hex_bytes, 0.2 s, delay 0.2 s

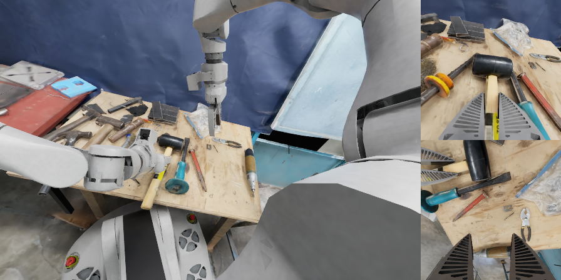R 118 415 517, 27 94 -20, 32 11 94, 82. L -57 547 434, 24 70 67, 97 -20 -14, 28. Base. Head -27 47. Camera 578, 16 68 72, 97 -23 0

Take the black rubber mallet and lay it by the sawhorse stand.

7E47D88418317F98104CA86F820796800800800FFF800800800800800
